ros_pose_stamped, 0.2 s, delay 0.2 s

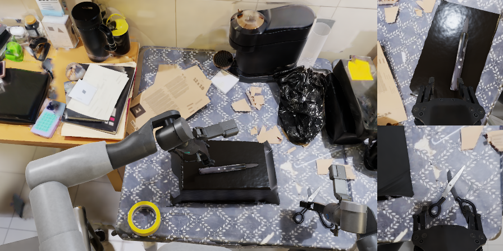R 358 -386 89, 39 2 -92, -2 -100 -3, 71. L 458 -25 192, 23 -39 -89, -92 -38 -7, 46. Camera -2 19 1200, 48 3 -87, 9 -100 2
right_pose: {position: {x: 0.3576, y: -0.3857, z: 0.0893}, orientation: {x: -0.980, y: 0.013, z: -0.200, w: 0.013}}
right_gripper: {position: 0.0710}
left_pose: {position: {x: 0.4580, y: -0.0249, z: 0.1915}, orientation: {x: 0.804, y: -0.548, z: 0.209, w: 0.099}}
left_gripper: {position: 0.0464}

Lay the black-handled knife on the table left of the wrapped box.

right_pose: {position: {x: 0.3475, y: -0.3925, z: 0.0742}, orientation: {x: -0.987, y: 0.023, z: -0.158, w: 0.004}}
right_gripper: {position: 0.0678}
left_pose: {position: {x: 0.4485, y: -0.0494, z: 0.1812}, orientation: {x: 0.787, y: -0.587, z: 0.164, w: 0.094}}
left_gripper: {position: 0.0408}
